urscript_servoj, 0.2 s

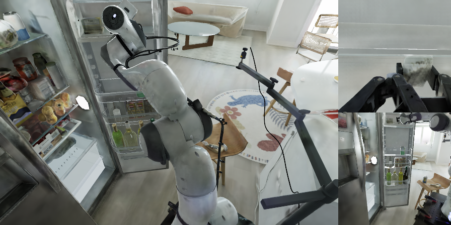R joints -23 20 -4 -61 -30 147 31, 732 -400 1499, 68 -64 -34, 68 73 -1, 37. Camera -34 215 1778, 46 -59 -67, -79 -61 0
servoj([-0.3973, 0.3562, -0.0709, -1.0686, -0.5186, 2.5732, 0.5341])
rq_move(146)

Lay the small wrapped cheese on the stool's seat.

servoj([-0.3954, 0.3438, -0.0735, -1.0893, -0.5239, 2.5807, 0.5405])
rq_move(255)
